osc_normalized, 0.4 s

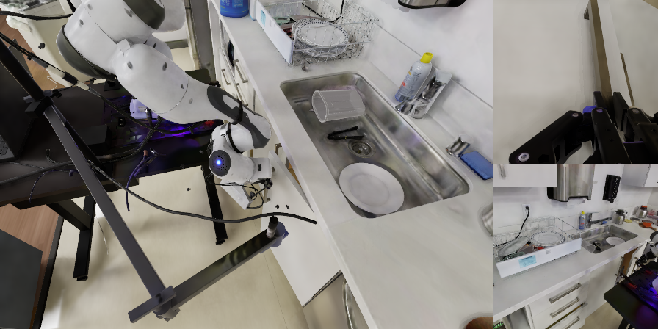R 347 309 -134, -28 52 -81, -89 -46 2, 15. Camera 861 95 655, -60 16 -78, 26 97 0

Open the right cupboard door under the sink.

[0.114, -0.273, 0.000, -0.053, -0.038, 0.101, 0.99]
